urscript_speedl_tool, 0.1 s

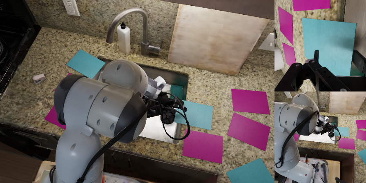R 207 1003 413, 79 57 -20, -55 82 14, 60. Camera 1023, 0 89 46, 100 0 0

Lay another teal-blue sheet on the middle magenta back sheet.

speedl(in_tool([0.000, 0.000, 0.000, 0.00, 0.00, 0.00]), a=5)
rq_move(63)
